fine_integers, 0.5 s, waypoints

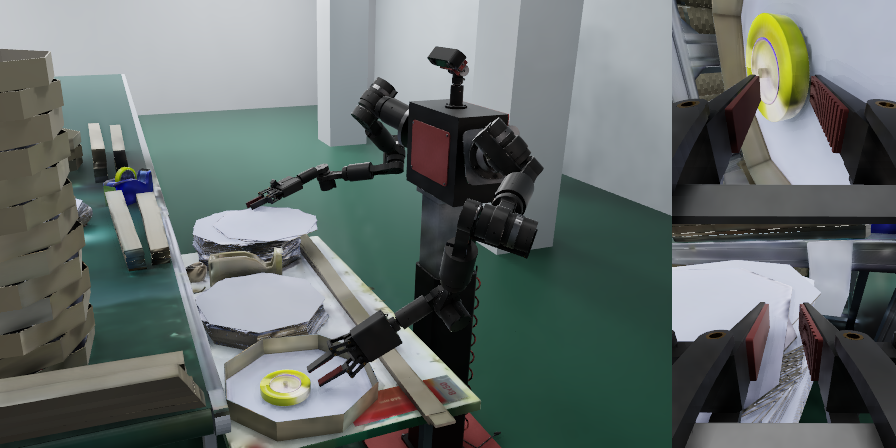R 451 -630 148, 92 31 -25, 30 -95 -5, 25. L 526 428 48, 84 -14 -53, -52 8 -85, 41. Camera 929 1682 921, -32 -88 -34, -94 34 0
45087,-63032,14817,-23005,-3083,-17565,2468,52622,42776,4827,-14954,17545,-9781,4138

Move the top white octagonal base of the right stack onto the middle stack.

44659,-58410,14855,-23087,-3182,-17478,2588,57196,39353,11495,-13870,16991,-10765,4170
